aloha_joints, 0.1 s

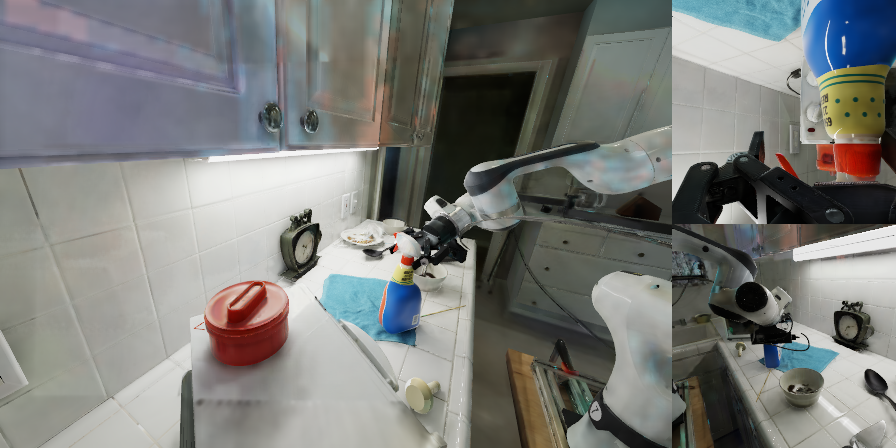R joints 45 -43 -73 -147 35 140 -106, 484 -76 197, 54 71 -45, -81 59 -3, 88. Camera 379 541 504, 42 -85 -34, -89 -45 4
[0.777, -0.746, -1.270, -2.573, 0.605, 2.451, -1.857, 1.00]

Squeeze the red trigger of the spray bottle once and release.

[0.757, -0.739, -1.237, -2.569, 0.604, 2.440, -1.826, 1.00]
